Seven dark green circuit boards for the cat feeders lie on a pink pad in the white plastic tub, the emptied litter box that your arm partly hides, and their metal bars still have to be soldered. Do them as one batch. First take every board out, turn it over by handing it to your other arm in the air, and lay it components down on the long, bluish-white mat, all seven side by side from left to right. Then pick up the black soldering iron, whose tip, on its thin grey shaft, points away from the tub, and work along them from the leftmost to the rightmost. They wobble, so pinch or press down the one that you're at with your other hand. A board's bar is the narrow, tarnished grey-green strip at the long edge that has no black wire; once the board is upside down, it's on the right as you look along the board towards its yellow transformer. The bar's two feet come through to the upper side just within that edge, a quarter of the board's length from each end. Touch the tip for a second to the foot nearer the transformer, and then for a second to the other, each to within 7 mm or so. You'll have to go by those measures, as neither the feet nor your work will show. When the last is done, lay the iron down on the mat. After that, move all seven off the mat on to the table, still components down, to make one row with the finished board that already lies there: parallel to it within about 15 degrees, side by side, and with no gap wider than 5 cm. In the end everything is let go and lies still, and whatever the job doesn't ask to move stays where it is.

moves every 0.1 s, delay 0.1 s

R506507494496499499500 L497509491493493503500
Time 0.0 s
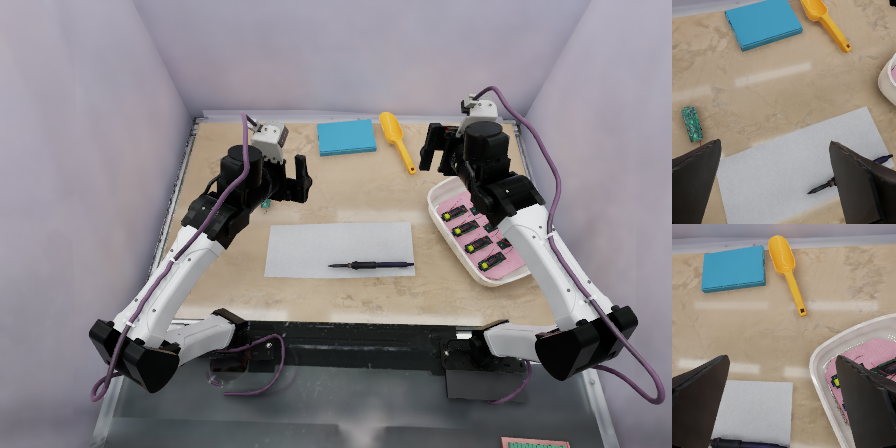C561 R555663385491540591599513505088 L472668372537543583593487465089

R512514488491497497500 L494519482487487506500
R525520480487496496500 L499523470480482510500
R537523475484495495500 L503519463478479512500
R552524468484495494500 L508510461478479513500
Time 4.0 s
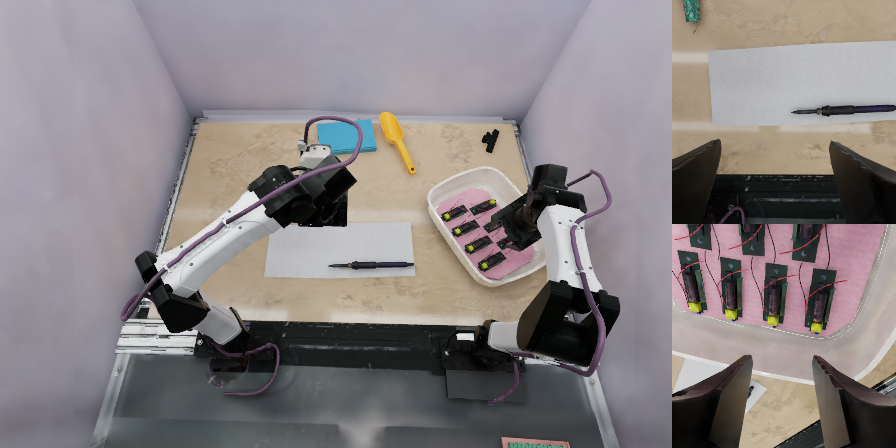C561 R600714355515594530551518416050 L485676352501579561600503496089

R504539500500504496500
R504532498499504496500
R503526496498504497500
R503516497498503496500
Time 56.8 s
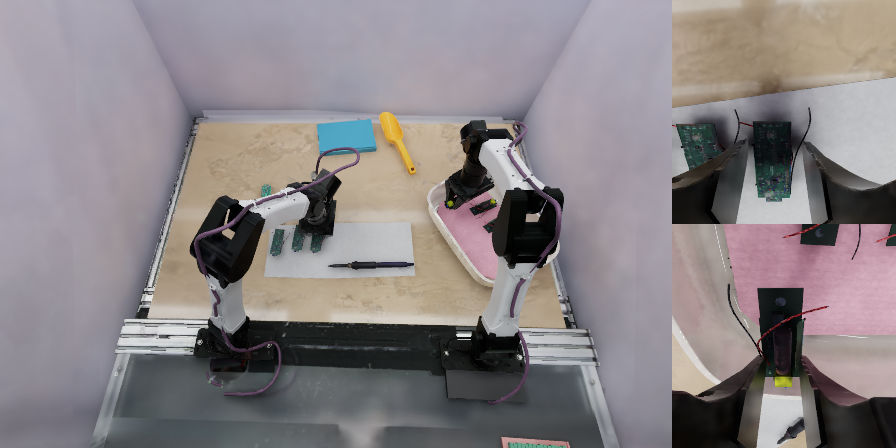C561 R577721388507599511545507411028 L483738373505594535599500487045

R447415504548494542490 L516450505506496484500
R435427501550490544490 L523450506507492473500
R428442497548485545490 L530447504507490458540
R426447496547481545490 L534445505508488446540
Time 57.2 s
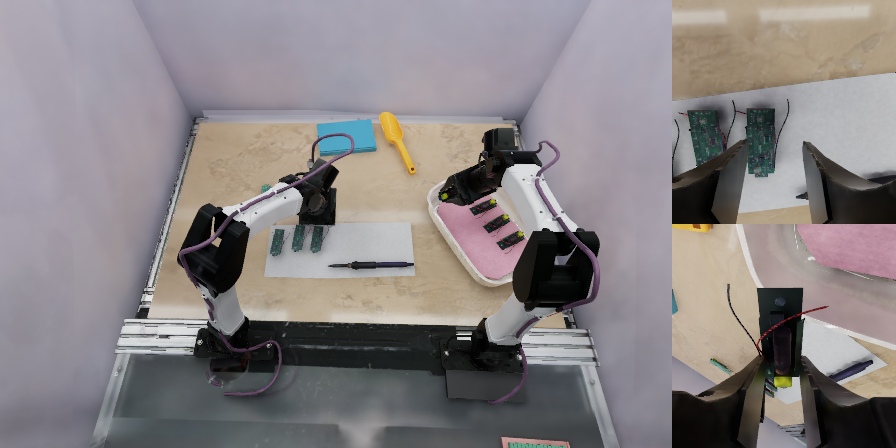C561 R565708382474586545536551422028 L488724376518589542598484493056

R426445494547476543490 L533448501507490441530
R424438491549472542490 L535448500507493438500
R425435485549467539490 L538446499507499439500
R428434479549464538490 L538443497507503439500
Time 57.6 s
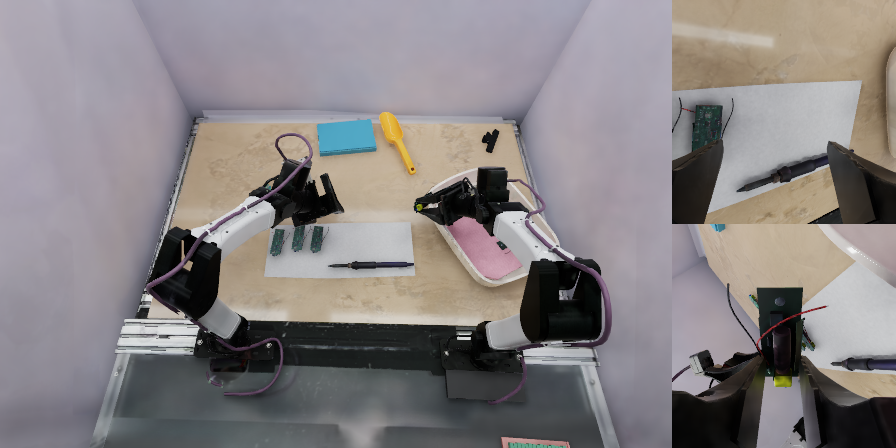C561 R546709377440555558522581445028 L492714376551569551578438507085

R432440473547460534490 L537440495507509442500
R436451469544457531490 L535438492508513443500
R444464468538458525490 L532442489508517448500
R451472467533459521490 L530451486507520453500
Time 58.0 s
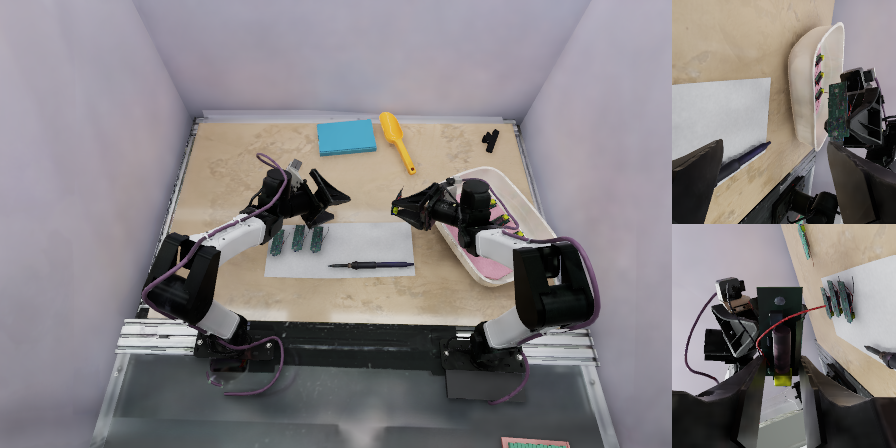C561 R531705373418526551511595470028 L498705376576541551544410506085

R465474474528467516490 L529464485505520462500
R478474483523475511490 L529469484505520469500
R489467492521484508490 L526479485505517478500
R494466496518489506490 L524487486505515485500
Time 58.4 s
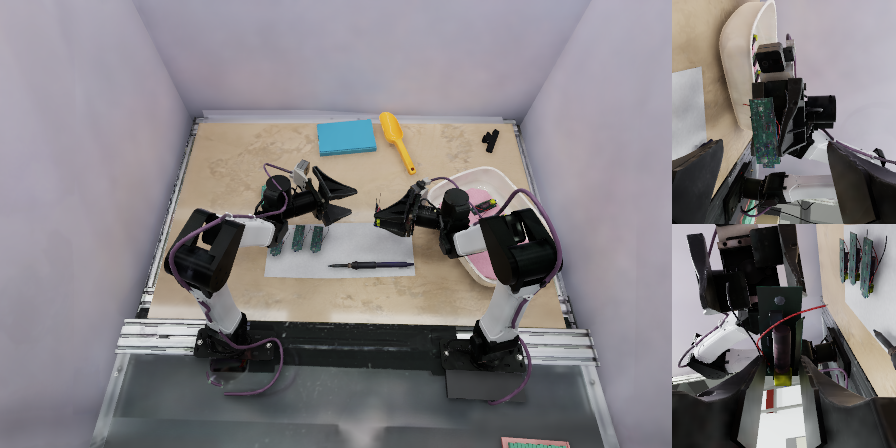C561 R520708368405509530504598483028 L505702377590514542512401507085

R496471495515491504490 L527485487506512490500
R497476495512492503490 L529482488508509493500
R497478496511493503490 L529481488508506495500
R497479496510494503490 L528484490508504496500
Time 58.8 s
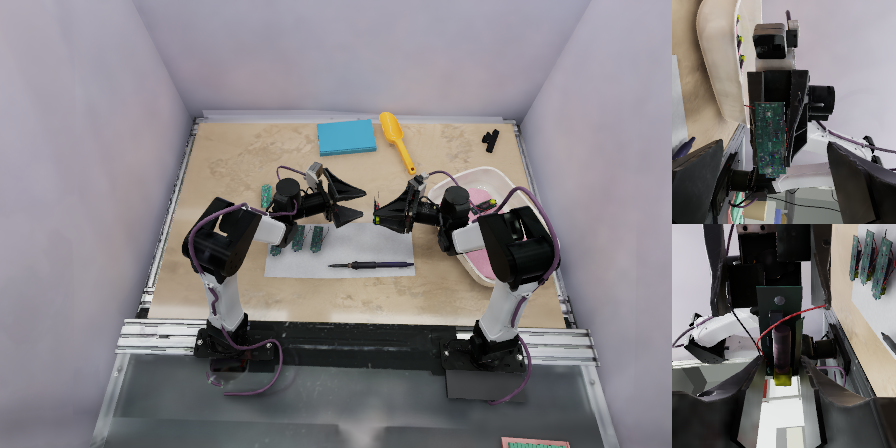C561 R519704368404504526502599490028 L514701375594507533505400507085

R498481497509495502490 L521489494506502497500
R499487497506497502490 L515492497506501497500
R500491498503498501490 L508492498505501497500
R500494498 L505491498506501497500
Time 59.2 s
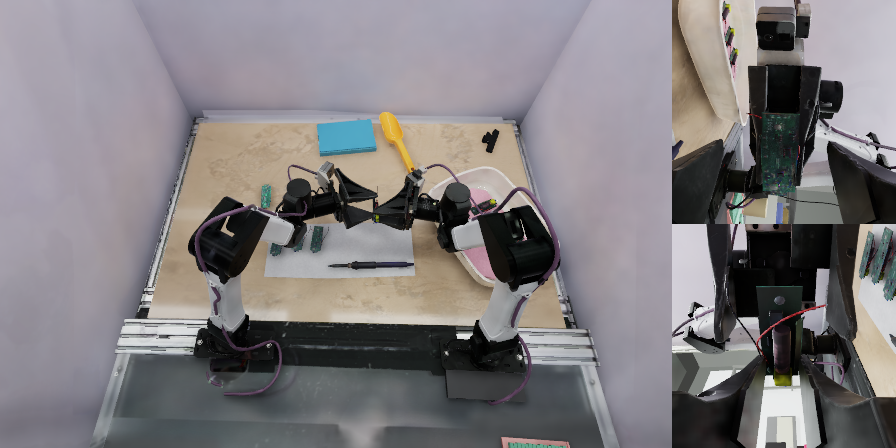C561 R519701367402501522500600496028 L518701374594506532504400507085

R500496500 L504490497506501497500
R500496501 L504489496506502497500
R500497501 L504489495506502497500
R500498501 L504490495506502497500
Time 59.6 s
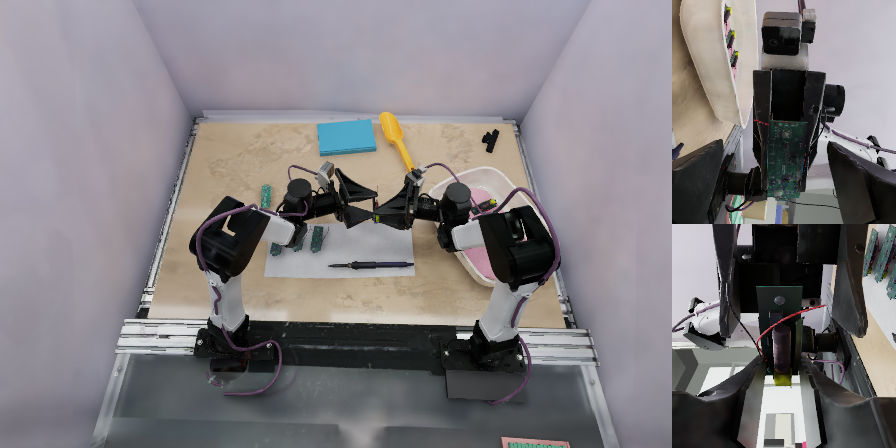C561 R519700367402500521500600497028 L519701375594506533504400506085

L504491495505502498500
L503493496504502499500
L501496498
L500498499
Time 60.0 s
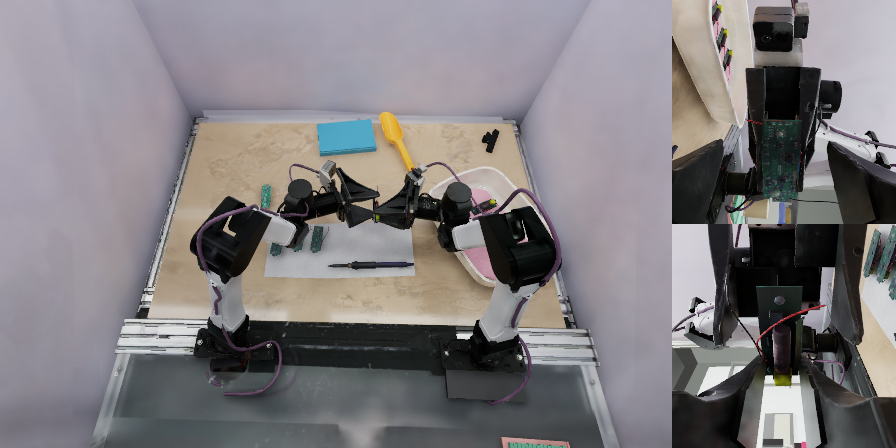C561 R519699367402500521499600498028 L520699374595503532502400503085

hold
hold
hold
L500498500501500500460
L500497499501500500460
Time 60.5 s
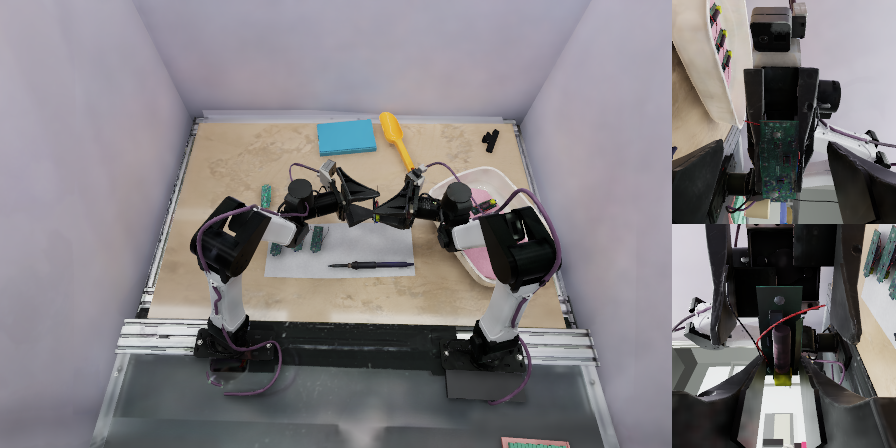C561 R519699367402500521499600498028 L520699374595503532502400502076

L500496500501500500460
L500496500500500500463
L500496500500500500467
L500498499500500500481
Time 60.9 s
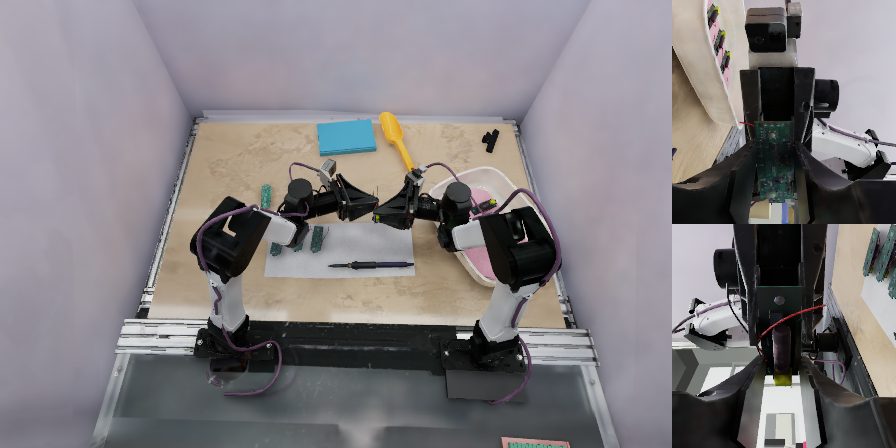C561 R519700367402500521500600496028 L520698374595502532502400501028

L500498499499500500483
L500498499499500500483
L500498499499500500483
hold
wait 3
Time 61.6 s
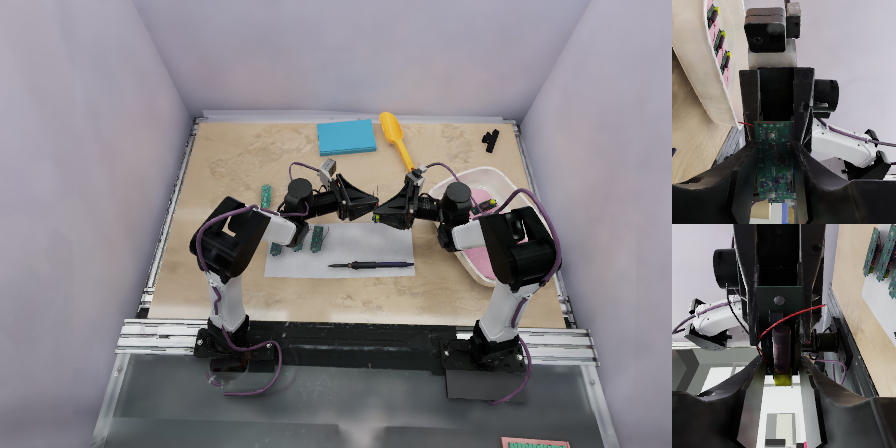C561 R519700367402500521500600496028 L520698374595502532502400501028

hold
hold
hold
R500500500501500500520
